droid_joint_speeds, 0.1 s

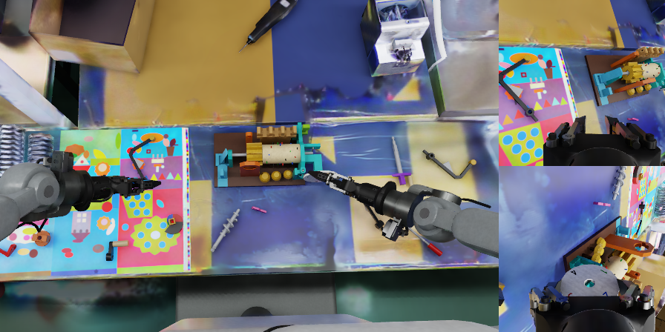R joints 1 21 -94 97 -51 -2 21, 392 -160 78, 46 70 -55, 5 60 80, 84. L joints 135 16 -60 -102 -107 22 17, 370 242 152, 23 -62 -75, -24 -78 57, 31. Camera 136 23 1135, 26 -1 -96, -3 -100 0

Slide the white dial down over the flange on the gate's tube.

[0.10, -0.03, -0.01, 0.18, -0.10, -0.07, -0.41, 0.52, 0.00, 0.00, 0.00, 0.00, 0.00, 0.00, 0.00, 0.65]
